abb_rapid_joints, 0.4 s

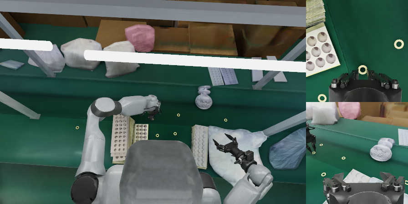R joints 83 -73 -86 116 5 -29 -80, 295 -447 223, 75 33 -57, 40 -91 -1, 89. L joints 158 84 -84 -65 147 -29 -48, 489 -21 20, -1 0 -100, 94 -35 -1, 22. Camera 28 -21 1280, 43 0 -90, 1 -100 1
T_ROB_R: MoveAbsJ [83.1,-73.2,-85.9,115.9,4.9,-28.9,-79.9], vmax, fine, tool0;
T_ROB_R: g_MoveTo 89.4;
T_ROB_L: MoveAbsJ [158.5,84.3,-84.0,-64.9,146.6,-29.4,-47.7], vmax, fine, tool0;
T_ROB_L: g_MoveTo 21.9;

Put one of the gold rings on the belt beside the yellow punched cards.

T_ROB_L: MoveAbsJ [159.7,84.7,-83.7,-63.7,146.8,-28.9,-47.1], vmax, fine, tool0;
T_ROB_L: g_MoveTo 15.2;
